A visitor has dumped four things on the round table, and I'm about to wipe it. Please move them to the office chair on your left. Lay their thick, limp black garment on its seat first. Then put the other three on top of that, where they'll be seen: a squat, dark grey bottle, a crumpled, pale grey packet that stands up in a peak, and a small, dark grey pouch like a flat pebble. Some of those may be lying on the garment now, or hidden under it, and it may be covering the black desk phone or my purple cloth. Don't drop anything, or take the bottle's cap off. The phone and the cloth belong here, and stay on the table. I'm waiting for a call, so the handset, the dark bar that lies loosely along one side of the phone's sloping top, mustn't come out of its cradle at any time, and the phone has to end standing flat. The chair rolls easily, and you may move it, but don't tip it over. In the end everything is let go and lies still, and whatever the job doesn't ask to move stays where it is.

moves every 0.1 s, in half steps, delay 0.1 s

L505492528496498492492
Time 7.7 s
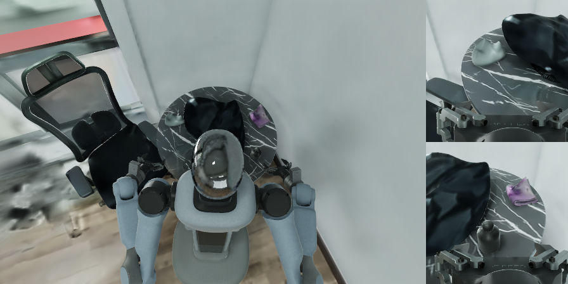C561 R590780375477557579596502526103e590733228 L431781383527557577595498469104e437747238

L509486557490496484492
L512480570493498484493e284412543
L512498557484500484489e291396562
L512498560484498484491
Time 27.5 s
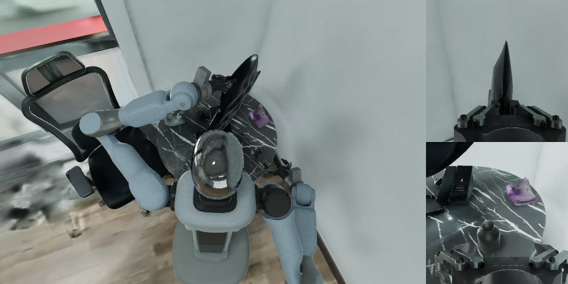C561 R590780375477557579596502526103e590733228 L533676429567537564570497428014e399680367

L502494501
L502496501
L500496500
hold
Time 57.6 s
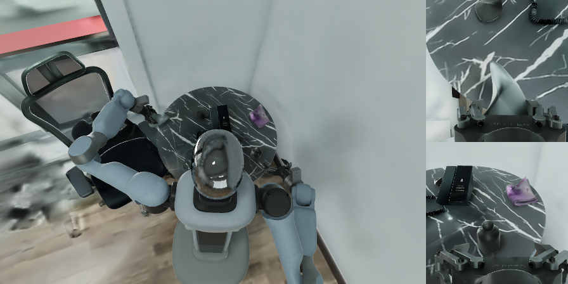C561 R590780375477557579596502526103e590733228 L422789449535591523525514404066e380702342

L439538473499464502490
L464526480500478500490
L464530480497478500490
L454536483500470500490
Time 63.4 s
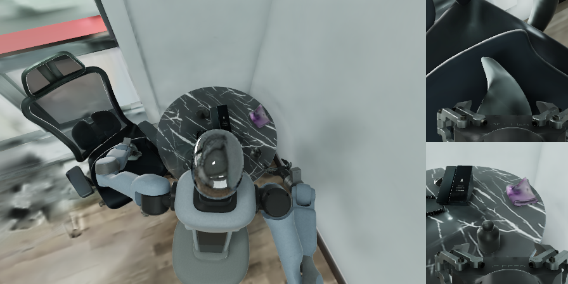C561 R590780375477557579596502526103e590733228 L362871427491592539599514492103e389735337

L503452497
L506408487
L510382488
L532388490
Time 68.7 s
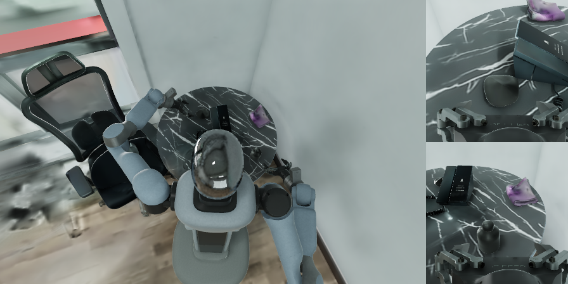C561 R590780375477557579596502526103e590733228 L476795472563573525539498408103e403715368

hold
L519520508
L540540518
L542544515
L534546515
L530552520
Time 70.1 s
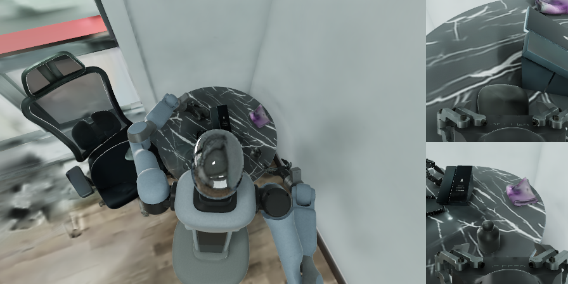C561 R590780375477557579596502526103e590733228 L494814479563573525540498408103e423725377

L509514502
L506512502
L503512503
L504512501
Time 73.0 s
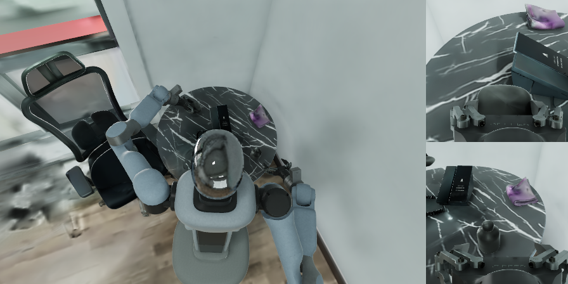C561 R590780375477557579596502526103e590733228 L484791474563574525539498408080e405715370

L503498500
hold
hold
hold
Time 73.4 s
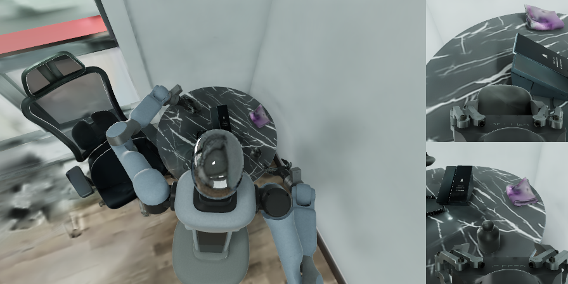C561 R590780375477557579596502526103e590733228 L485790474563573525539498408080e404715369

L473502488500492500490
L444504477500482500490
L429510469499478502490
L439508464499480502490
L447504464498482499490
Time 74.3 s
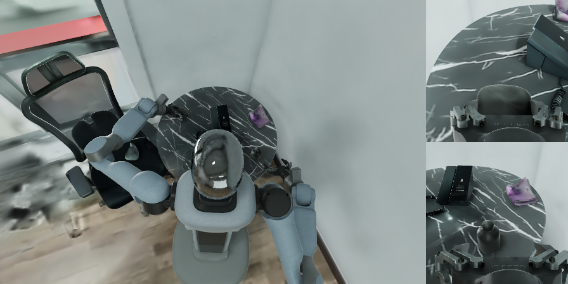C561 R590780375477557579596502526103e590733228 L458793463553574542564498423080e386715348

L439514467500482500490
L438518469500482500490
L440518468500482500490
L440520468500482500490
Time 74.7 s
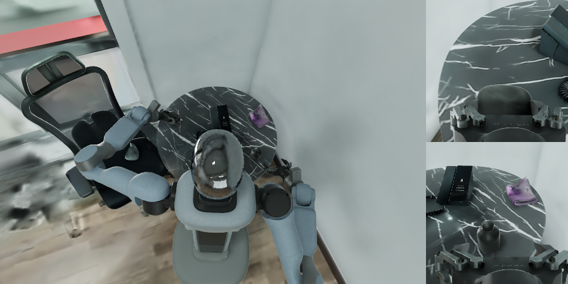C561 R590780375477557579596502526103e590733228 L447796458547574548573498431080e380714338

L439522467500480500490
L438524469500480500490
L439524470500480500490
L439526470500478500490
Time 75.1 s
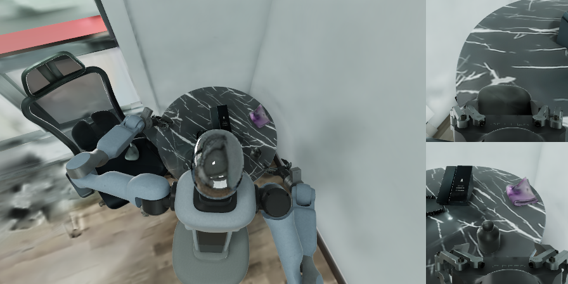C561 R590780375477557579596502526103e590733228 L434800452540573555582498443080e376711329

L439528470499478502490
L442528470499480502490
L441528471500480500490
L438532469500480500490
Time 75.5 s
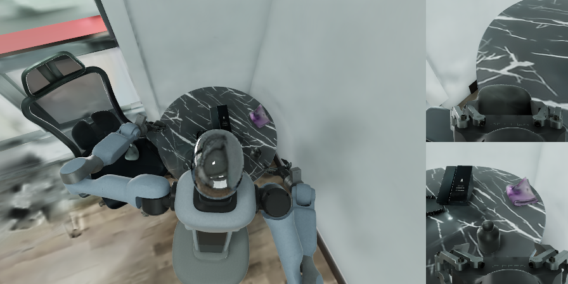C561 R590780375477557579596502526103e590733228 L421805447531573561590498456080e374709323

L439536467497480500490
L439536467497480500490
L439532470499480502490
L436534467499480502490
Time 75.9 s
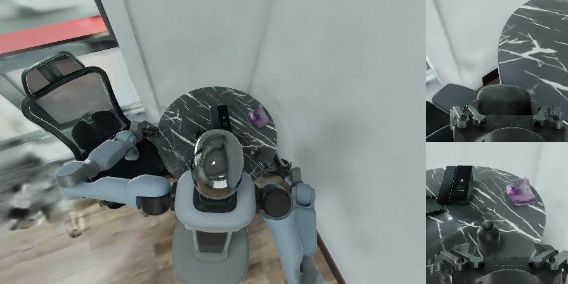C561 R590780375477557579596502526103e590733228 L407811440521573565596498472080e372706318

L438534469500480500490
L438536469499480502490
L433536468499480502490
L433534470499480502490
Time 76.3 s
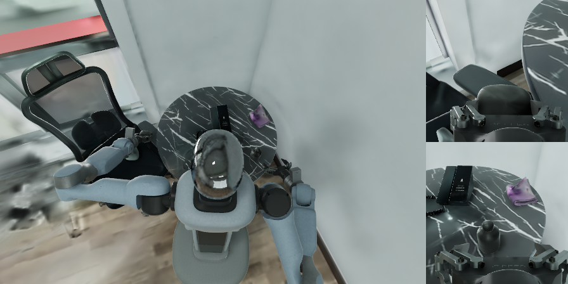C561 R590780375477557579596502526103e590733228 L398817436513573567599497483080e372705315

L430536468499480502490
L432534469499480502490
L429536467499480502490
L432532469499480502490
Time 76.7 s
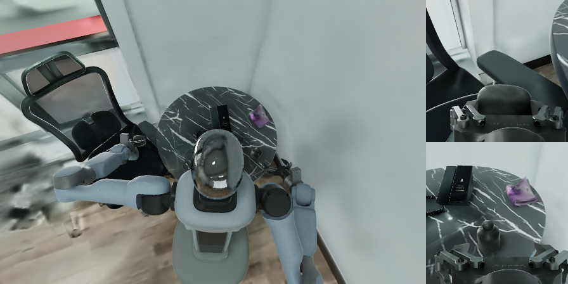C561 R590780375477557579596502526103e590733228 L384824429503573568600497499080e371705314

L430534468497480503490
L432532469499480502490
L432534469499480502490
L435536469499480502490
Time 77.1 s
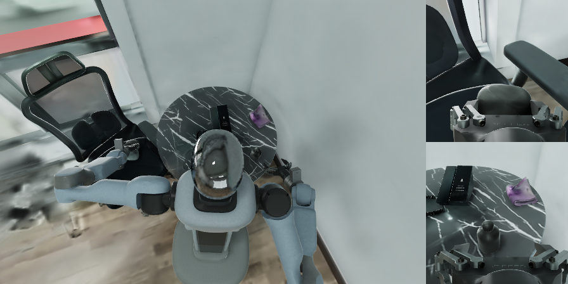C561 R590780375477557579596502526103e590733228 L371830423493573568599497513080e372706313

L436536470499480502490e502520491
L436534467499480502490e502520491
L436534467499480502490
L433534468499480502490
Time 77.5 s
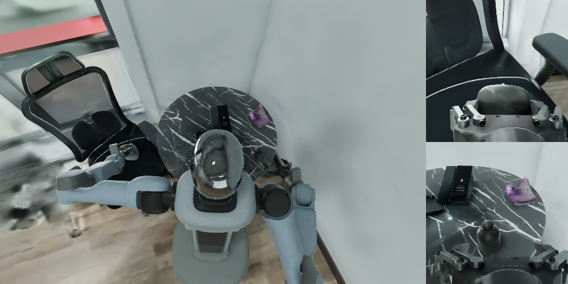C561 R590780375477557579596502526103e590733228 L360836418485574566597497525080e372708312

L435534472499480502490
L433534468499480502490
L433534468499480502490
L433532468499482502490
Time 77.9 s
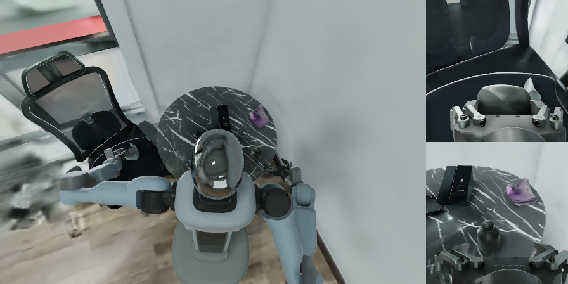C561 R590780375477557579596502526103e590733228 L348842413476574563592497539080e373712313

L435532469499480502490
L432532469500480503490
L435532472500480503490
L433532470499480502490
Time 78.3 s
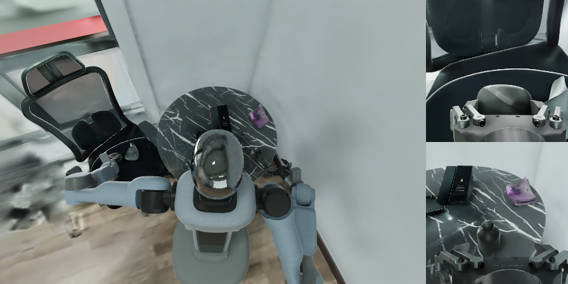C561 R590780375477557579596502526103e590733228 L336849407467574559586497551080e374717314

L433532470500478500490
L433532470500478500490e514542496
L441544471499482502490e521552500
L445552472500486503490
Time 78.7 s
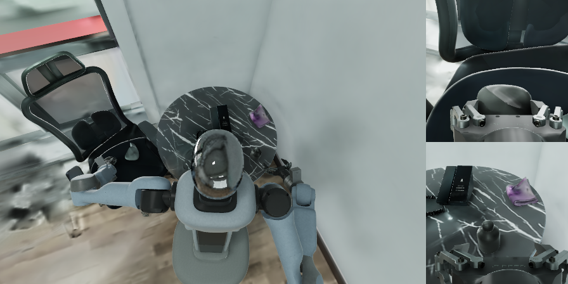C561 R590780375477557579596502526103e590733228 L324856402459574554578497563080e377725314

L451552475499488502490
L464546483499492502490
L478536495
L490532499
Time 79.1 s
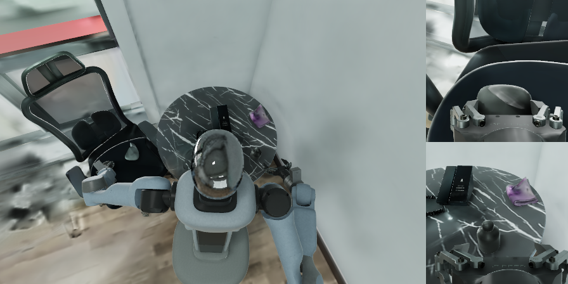C561 R590780375477557579596502526103e590733228 L318866398456574551573497568080e383735317

L490526497
L488518495
L490512497
L494510500
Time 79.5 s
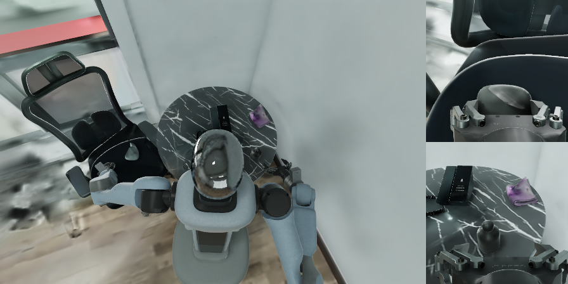C561 R590780375477557579596502526103e590733228 L318871398456574551573497568080e387741319

L496510499
L497512497
L496510499
L496510499
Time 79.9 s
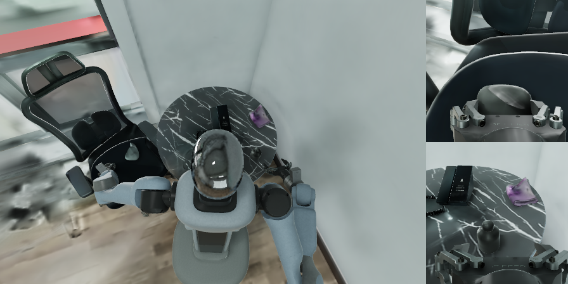C561 R590780375477557579596502526103e590733228 L318874398456574551573497568080e389744321

L496510499
L498508499
L500504497
L500502497
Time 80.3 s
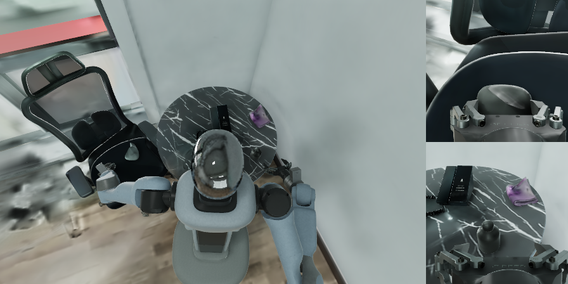C561 R590780375477557579596502526103e590733228 L317875398455573551573497568080e391746322

L500502497
L500502497
L500502497
L501502498
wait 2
L501502498499500502525
L501502498499500502525
L502500501500500500522
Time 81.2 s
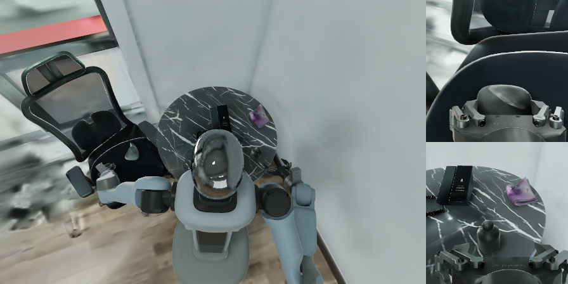C561 R590780375477557579596502526103e590733228 L317875397455574550573498568089e391746322

L502500501501500498508
hold
hold
hold
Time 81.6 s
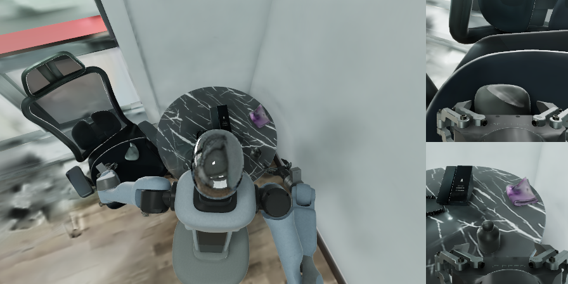C561 R590780375477557579596502526103e590733228 L317875398456574551573497568103e388742320

hold
L510454488
L522410474
L539388475
L569402483501506496500
L595422493500514494500
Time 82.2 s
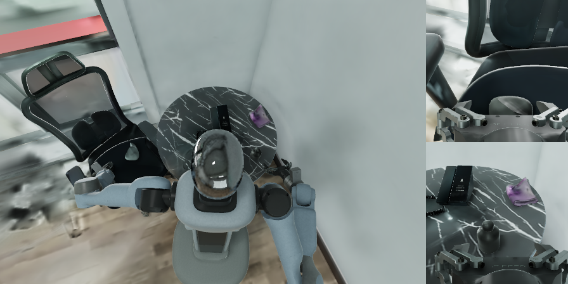C561 R590780375477557579596502526103e590733228 L318857392453573550572499569103e377726312

L597428503501520496500
L596452510501522496500e485444480
L586472509500520497500
L576478512500518497500
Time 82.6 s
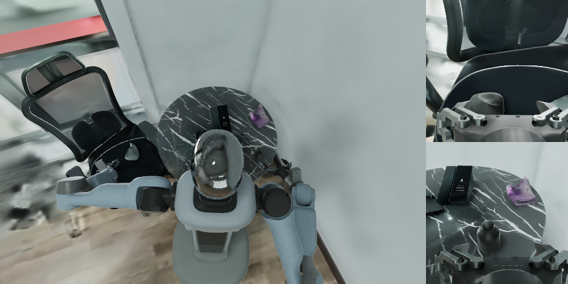C561 R590780375477557579596502526103e590733228 L334844393461573556580498560103e372709307

L571474512501518498500
L568470512503518500500
L570476509501518498500
L570474509501518498500
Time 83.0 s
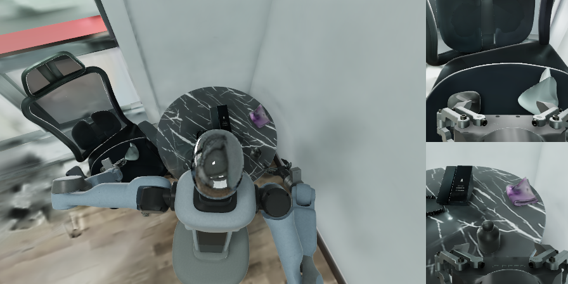C561 R590780375477557579596502526103e590733228 L348839396468572561587496549103e371704306

L569472511501518498500
L569474511500518500500
L569474511500518500500
L571472512501518498500
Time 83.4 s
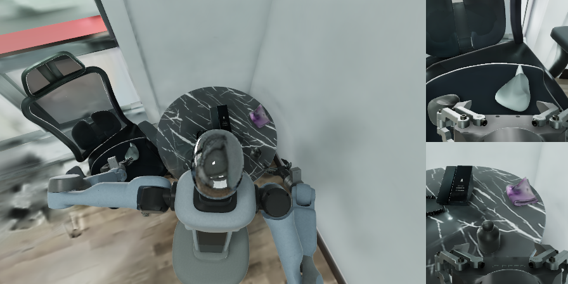C561 R590780375477557579596502526103e590733228 L362834399477572565593496538103e370700306

L567470514501516498500
L568472512501516498500
L571470515501518498500
L568470515501518498500
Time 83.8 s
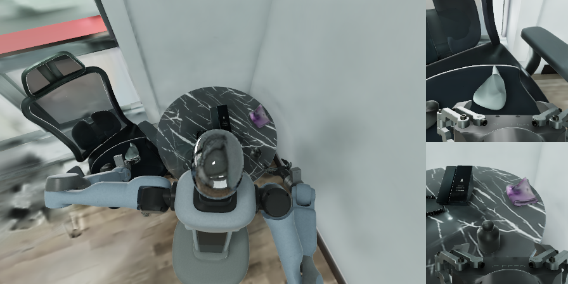C561 R590780375477557579596502526103e590733228 L375829401485572568596495526103e370697306

L567468517503518500500
L568468515503518500500
L568468515501518498500
L567468517501518498500
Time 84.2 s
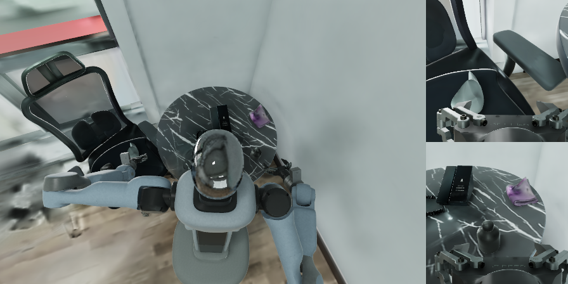C561 R590780375477557579596502526103e590733228 L389823404494571570599495514103e370694306

L567468517503518500500
L564470514503516500500
L539480509501510498500
L532484509501508498500
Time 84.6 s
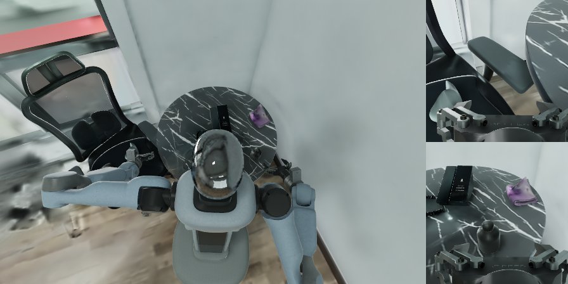C561 R590780375477557579596502526103e590733228 L402818407503571571600494502103e370693306

L530484507502508501500
L533484507502508501500
L529486506501508498500
L522488505501506498500
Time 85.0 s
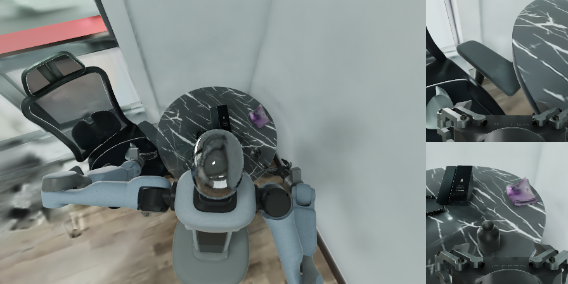C561 R590780375477557579596502526103e590733228 L407816408506570571600494497103e370693306

L516490506
L512492505502504501500
L515492504
L513494503500504500500
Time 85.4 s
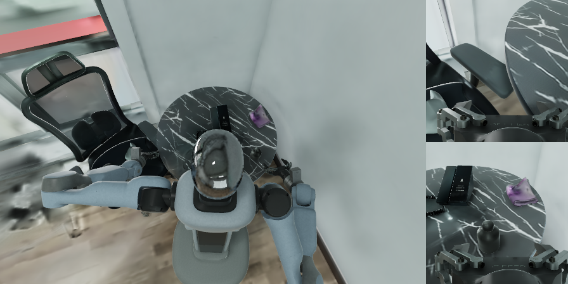C561 R590780375477557579596502526103e590733228 L410814408508570571600494494103e370693306

L515492504
L512492505
L510494503
L506496502
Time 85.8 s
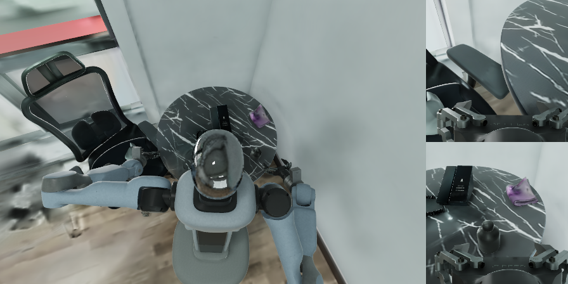C561 R590780375477557579596502526103e590733228 L412814408509570571600494493103e370693306

L503498503
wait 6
L529490503501510498500
L559480505501516498500
L570476507501518498500
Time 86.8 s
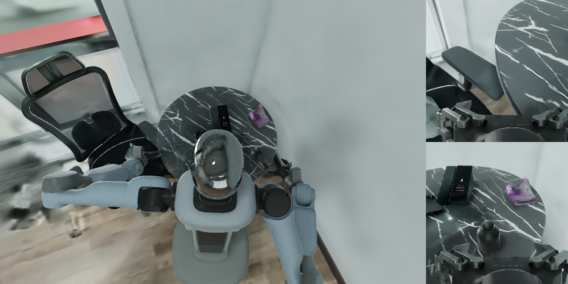C561 R590780375477557579596502526103e590733228 L416812409512570571599494489103e370694306

L573476506501518498500
L571478505503518500500
L573478504503518500500
L572480501501516498500
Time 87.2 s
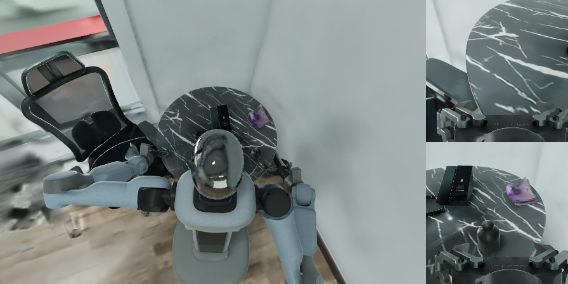C561 R590780375477557579596502526103e590733228 L430808410521569569597494476103e370696306

L572480501501518498500
L572482501501518498500
L572482498501516498500
L575482495501518498500
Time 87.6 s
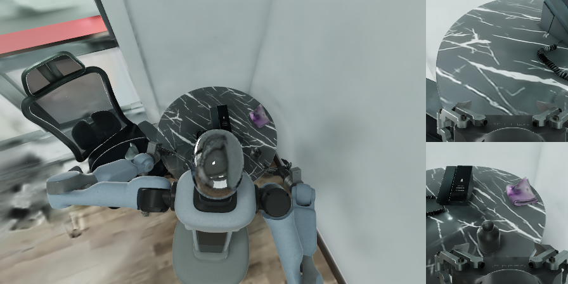C561 R590780375477557579596502526103e590733228 L445805411530569566593494464103e370701307

L572482495501518498500
L572484495503518497500
L575486495503518497500
L572488492501516498500e509548502
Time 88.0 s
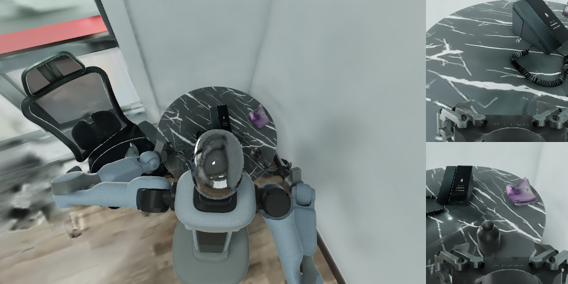C561 R590780375477557579596502526103e590733228 L460802410539567563587494452103e371707309

L573486491501516498500e512550502
L573490485501518498500
L571492484500518500500
L571490489501516498500
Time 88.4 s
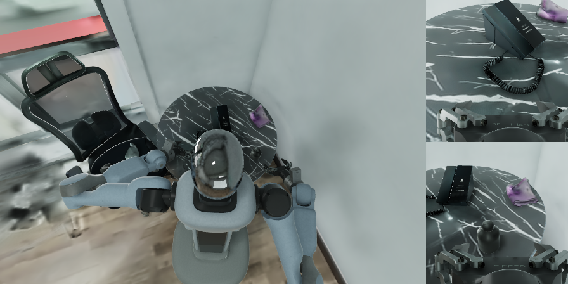C561 R590780375477557579596502526103e590733228 L474800408546567558581495441103e374716311

L576490488501518498500
L573492485501518498500
L571490487501518498500
L573492485501518498500
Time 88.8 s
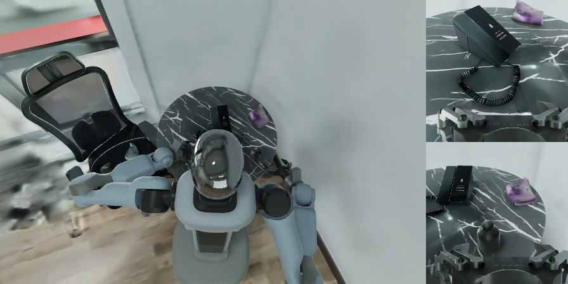C561 R590780375477557579596502526103e590733228 L489798406554566552573495432103e377725315

L571490489501516498500
L570492488500516500500
L571492489500518500500
L569494490501518498500
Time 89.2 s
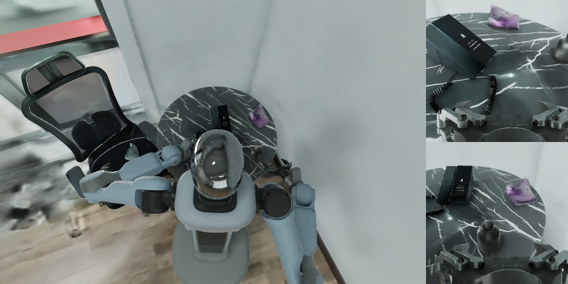C561 R590780375477557579596502526103e590733228 L504796403560565546564495423103e383734321

L569494490501516498500e524516552
L568496487500516500500e526510559
L567492491502518501500
L567494491503518500500
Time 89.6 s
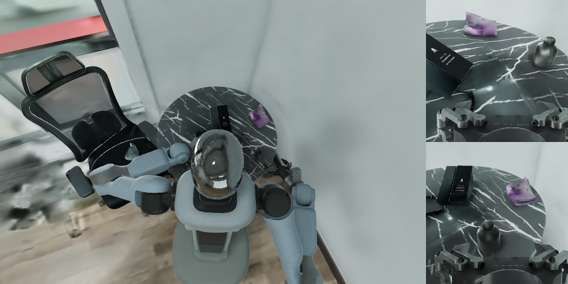C561 R590780375477557579596502526103e590733228 L519794401566565538553495416103e388738331

L569494490503516500500
L566496487500516500500e535502561
L567494488500518500500e534492568
L565494494502518501500
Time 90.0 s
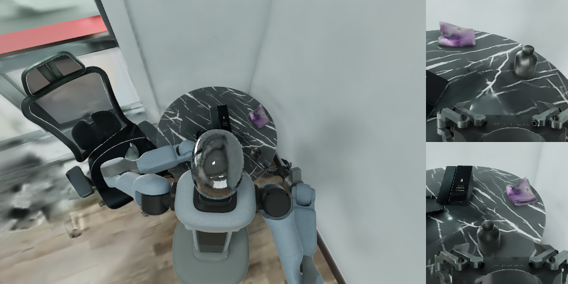C561 R590780375477557579596502526103e590733228 L534792398571564530542496409103e396742341

L563496490502516501500
L538500495500508500500
L529502496500506500500e517476543
L529502496500508500500e516466550
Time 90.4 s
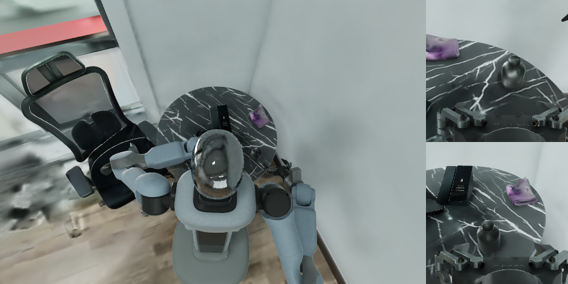C561 R590780375477557579596502526103e590733228 L545791397573564524534497406103e403742350

L530496499502508501500
L523500498502506501500
L519502495500506500500e513476532
L515502497e509466536
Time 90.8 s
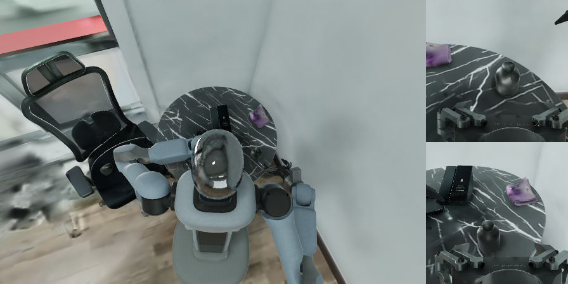C561 R590780375477557579596502526103e590733228 L551790395575563520528497404103e406738358

L510500503502502501500
L511502499
L510502498500504500500e508472525
L510502498e508462530
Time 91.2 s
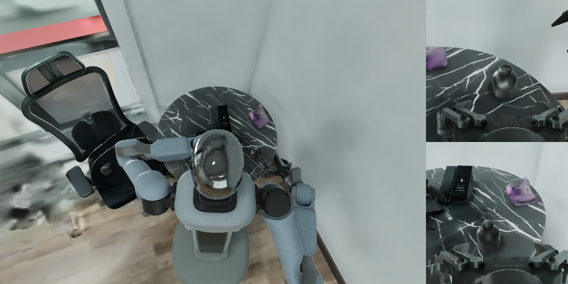C561 R590780375477557579596502526103e590733228 L554790395575563519527497404103e408734362

L507502504
L506504500
L500504500e502490507
L497504500e499488507
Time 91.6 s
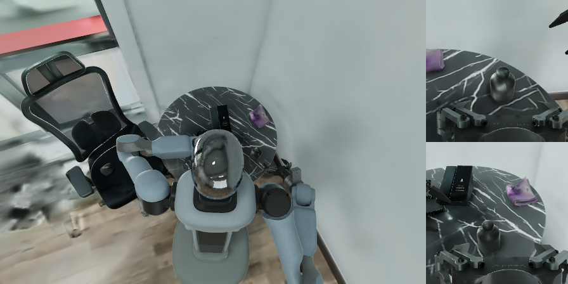C561 R590780375477557579596502526103e590733228 L555790395575563518525498403103e409730366

hold
hold
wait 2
L525516505
L551530511
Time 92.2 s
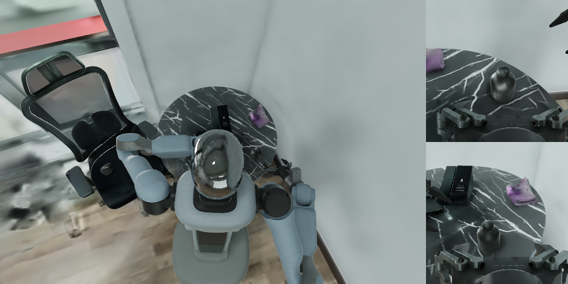C561 R590780375477557579596502526103e590733228 L556790396575563519526498403103e411729367

L560534509e561506536
L552540515e560500534
L551544520
L547546519
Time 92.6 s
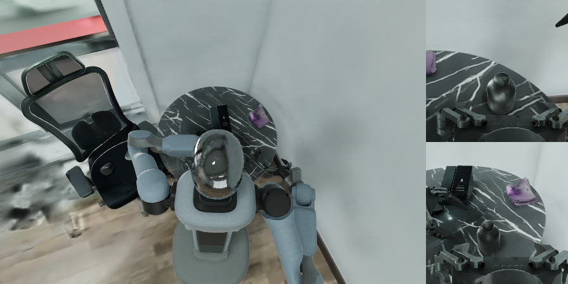C561 R590780375477557579596502526103e590733228 L567797397576563518525497403103e421731373

L542544515
L537540512e546504517
L531532510e541496516
L521526512
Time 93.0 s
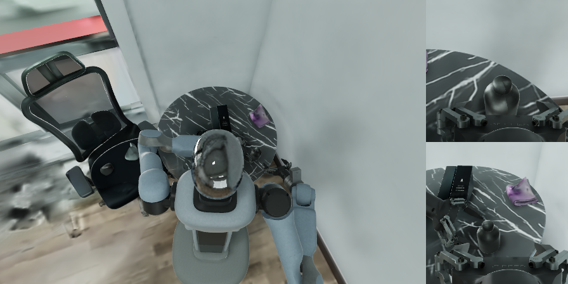C561 R590780375477557579596502526103e590733228 L576804399576563518525497403103e431734375

L512514510
L512514505
L514514502
L514514499
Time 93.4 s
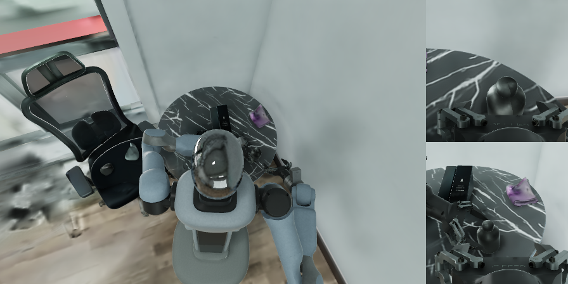C561 R590780375477557579596502526103e590733228 L580808401575563519526498403103e436734377

L510512501e516492508
L510510501e514490509
L509508505
L508506506
